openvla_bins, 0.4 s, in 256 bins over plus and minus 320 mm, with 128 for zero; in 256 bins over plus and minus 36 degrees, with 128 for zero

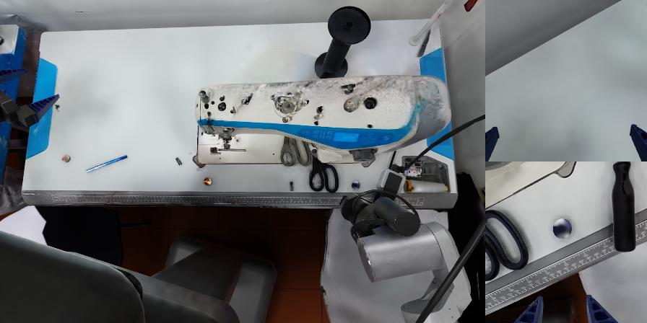R 277 105 739, 13 -17 98, 91 41 -5, 35. L -460 -175 698, 54 -56 63, 79 59 -15, 103. Camera 843, -8 -16 -98

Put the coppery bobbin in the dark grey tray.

101 138 122 129 113 80 84 128 128 128 128 128 128 255
